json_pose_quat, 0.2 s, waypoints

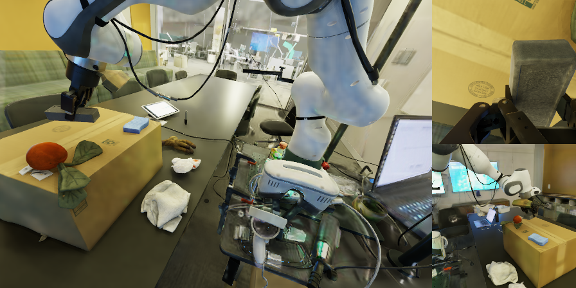R 739 202 363, 35 17 -92, -44 90 0, 46. Camera 198 564 625, 17 -84 -52, -95 -28 15
{"arm": {"position": [0.739, 0.202, 0.363], "rotation": [0.193, -0.220, 0.955, 0.046], "gripper": 0.046}}

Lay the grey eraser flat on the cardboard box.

{"arm": {"position": [0.745, 0.204, 0.364], "rotation": [0.197, -0.230, 0.952, 0.047], "gripper": 0.006}}
